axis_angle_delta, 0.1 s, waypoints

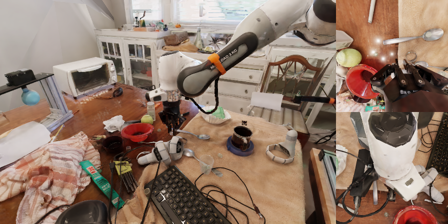R 677 21 48, -5 1 -100, -99 9 5, 20. Camera 381 537 512, 45 -73 -52, -85 -52 -1

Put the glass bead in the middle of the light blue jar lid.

position: -4.6 -0.4 0.9; rotation: -0.41 -0.20 -0.89 1.9; gripper: 0.0
